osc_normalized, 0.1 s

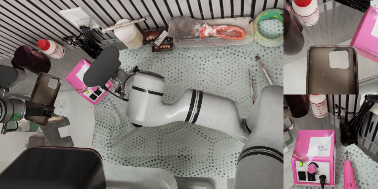R 292 62 65, 25 41 -88, 78 -63 -7, 40. L 208 287 79, 10 -3 -99, -30 -96 0, 3. Camera 140 -201 855, 13 26 -96, 3 -96 -26

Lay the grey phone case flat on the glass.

[0.003, 0.009, -0.002, -0.004, -0.004, 0.003, -0.23, -0.004, 0.009, -0.008, 0.000, 0.003, -0.021, 1.00]
